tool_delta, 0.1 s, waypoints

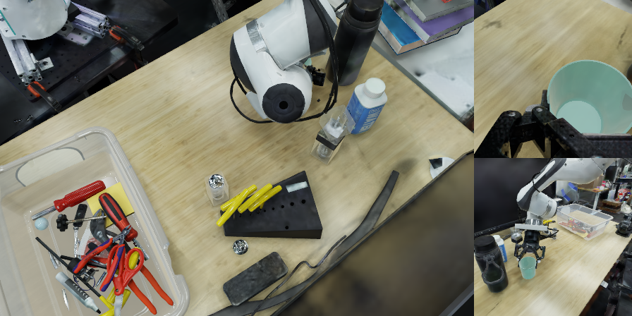R 139 763 626, 17 64 75, 97 0 -23, 72. Camera 823, 1 89 45, 100 -1 0

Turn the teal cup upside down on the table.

R504498497501493500461
